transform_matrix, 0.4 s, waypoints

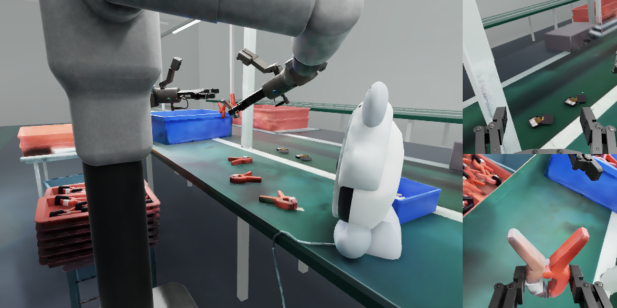R 386 100 179, -25 87 -43, 84 42 35, 42. L 397 270 226, 77 -63 5, -61 -76 -20, 71. Camera -93 -682 242, 50 84 -23, 86 -51 0
right matrix: -0.487 0.835 -0.255 0.386 0.271 0.422 0.865 0.100 0.830 0.353 -0.432 0.179; gripper: 0.042
left matrix: -0.164 -0.611 0.774 0.397 -0.131 -0.765 -0.631 0.270 0.978 -0.205 0.045 0.226; gripper: 0.071

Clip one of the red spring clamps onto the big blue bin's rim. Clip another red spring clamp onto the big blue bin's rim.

right matrix: -0.440 0.856 -0.270 0.384 0.181 0.380 0.907 0.124 0.879 0.350 -0.323 0.189; gripper: 0.000
left matrix: -0.255 -0.827 0.501 0.344 -0.184 -0.467 -0.865 0.203 0.949 -0.313 -0.033 0.226; gripper: 0.072
